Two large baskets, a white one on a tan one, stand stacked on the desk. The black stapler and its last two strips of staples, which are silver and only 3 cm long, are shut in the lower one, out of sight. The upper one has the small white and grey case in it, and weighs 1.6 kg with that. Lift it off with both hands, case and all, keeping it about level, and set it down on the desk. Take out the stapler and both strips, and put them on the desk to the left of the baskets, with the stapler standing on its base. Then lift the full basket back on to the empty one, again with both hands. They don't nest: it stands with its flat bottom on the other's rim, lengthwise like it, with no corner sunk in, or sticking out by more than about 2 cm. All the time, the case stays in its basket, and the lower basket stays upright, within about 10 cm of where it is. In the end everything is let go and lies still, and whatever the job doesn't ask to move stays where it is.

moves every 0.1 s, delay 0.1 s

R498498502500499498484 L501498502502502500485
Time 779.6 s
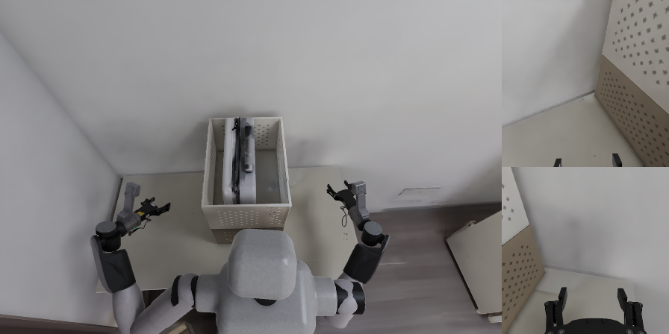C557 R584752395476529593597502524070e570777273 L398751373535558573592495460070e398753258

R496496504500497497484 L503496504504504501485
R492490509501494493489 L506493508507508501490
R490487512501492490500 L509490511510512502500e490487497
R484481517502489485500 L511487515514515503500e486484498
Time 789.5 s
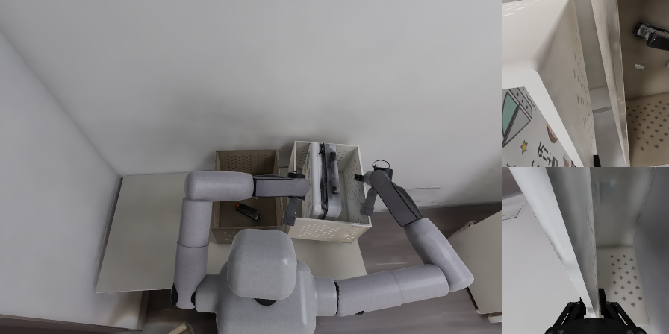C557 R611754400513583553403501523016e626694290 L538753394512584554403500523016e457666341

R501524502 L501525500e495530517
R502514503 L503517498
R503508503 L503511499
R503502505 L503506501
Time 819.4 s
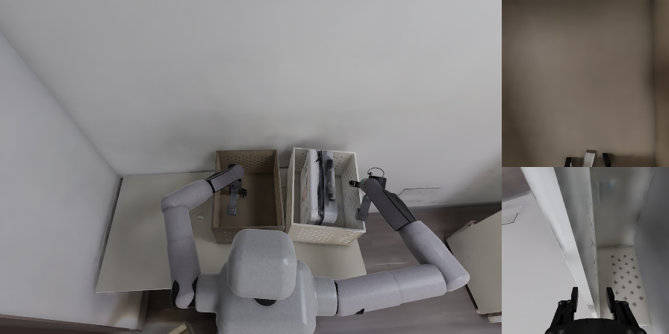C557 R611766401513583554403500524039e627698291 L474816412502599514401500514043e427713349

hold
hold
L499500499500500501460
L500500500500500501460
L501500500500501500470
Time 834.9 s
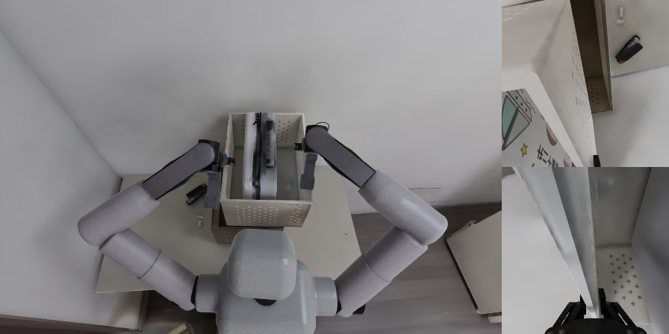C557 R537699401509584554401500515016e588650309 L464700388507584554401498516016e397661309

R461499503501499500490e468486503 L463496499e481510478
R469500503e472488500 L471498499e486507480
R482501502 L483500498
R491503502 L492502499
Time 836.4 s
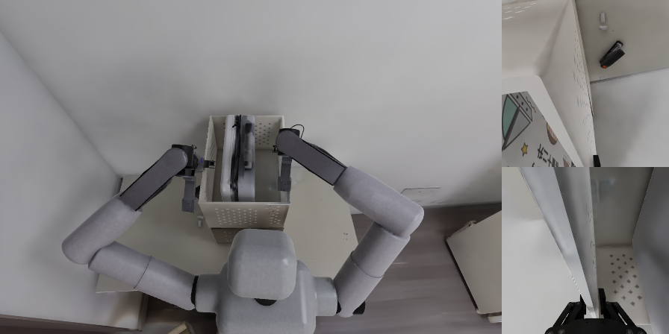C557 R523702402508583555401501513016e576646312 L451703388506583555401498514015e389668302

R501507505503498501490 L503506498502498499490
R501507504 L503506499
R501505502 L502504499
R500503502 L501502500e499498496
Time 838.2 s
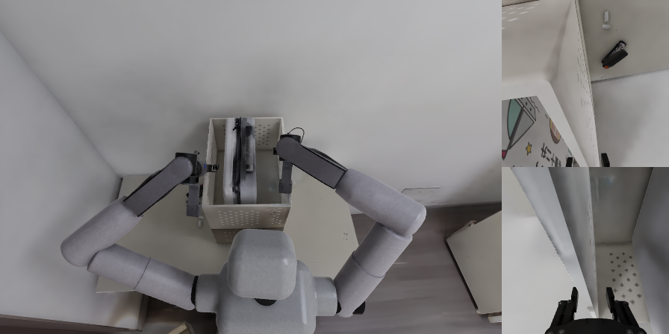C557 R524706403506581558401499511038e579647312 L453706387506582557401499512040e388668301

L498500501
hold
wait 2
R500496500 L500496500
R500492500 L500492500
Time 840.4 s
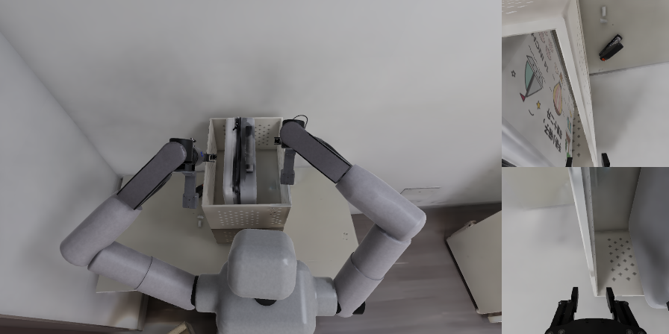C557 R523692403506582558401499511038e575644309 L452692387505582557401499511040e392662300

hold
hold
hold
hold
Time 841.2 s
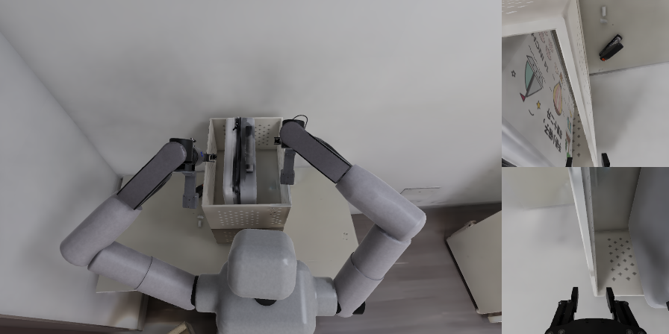C557 R523692403506581558401499511038e575644309 L452692387505582557401499511040e392662300

done
